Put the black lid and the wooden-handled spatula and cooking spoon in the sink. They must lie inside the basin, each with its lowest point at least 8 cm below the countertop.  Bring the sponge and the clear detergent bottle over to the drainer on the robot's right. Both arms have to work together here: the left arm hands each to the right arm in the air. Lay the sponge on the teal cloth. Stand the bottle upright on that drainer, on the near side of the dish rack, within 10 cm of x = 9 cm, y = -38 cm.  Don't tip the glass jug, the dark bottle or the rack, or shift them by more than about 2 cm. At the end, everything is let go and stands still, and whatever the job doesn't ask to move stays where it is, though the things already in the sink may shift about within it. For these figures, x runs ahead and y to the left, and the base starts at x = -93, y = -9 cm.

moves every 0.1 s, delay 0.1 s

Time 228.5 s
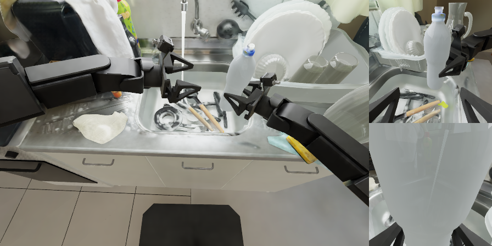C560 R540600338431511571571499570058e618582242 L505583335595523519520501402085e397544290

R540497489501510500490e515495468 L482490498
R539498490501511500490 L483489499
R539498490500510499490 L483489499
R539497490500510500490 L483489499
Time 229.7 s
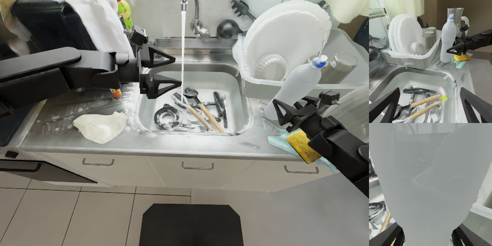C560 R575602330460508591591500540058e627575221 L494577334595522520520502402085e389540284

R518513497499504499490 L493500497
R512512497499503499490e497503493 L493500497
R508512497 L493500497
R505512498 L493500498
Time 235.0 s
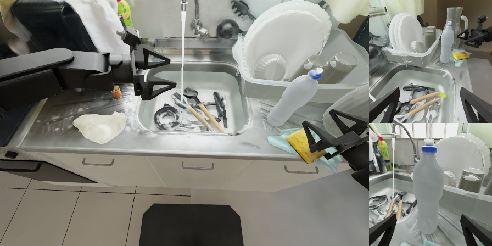C560 R588595309463510593593498537090e636556201 L491577332595523520520502402085e387539282

hold
hold
hold
hold
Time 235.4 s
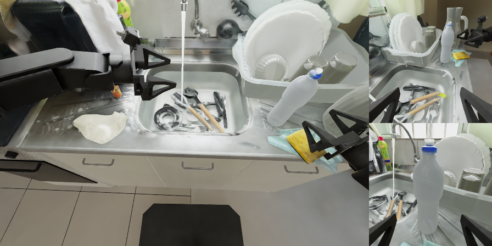C560 R588595309463510593593498537090e636556201 L491577332595523520520502402085e387539282

hold
hold
hold
hold
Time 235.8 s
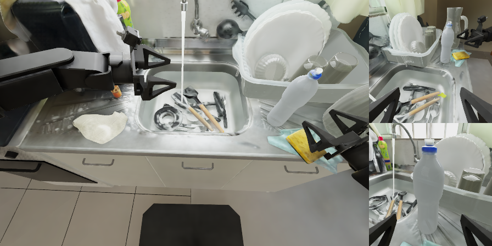C560 R588595309463510593593498537090e636556201 L491577332595523520520502402085e387539282

done
